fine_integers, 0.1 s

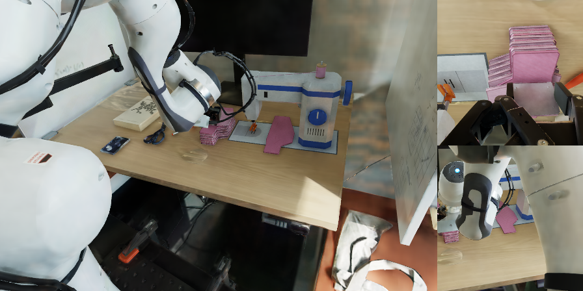R 655 234 80, 48 10 -87, -18 98 1, 53. Camera -14 -303 610, 64 48 -60, 53 -84 -11
65509,23415,8046,-2405,26238,753,5265

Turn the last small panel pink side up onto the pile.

64988,23459,7927,-2759,26185,755,3460
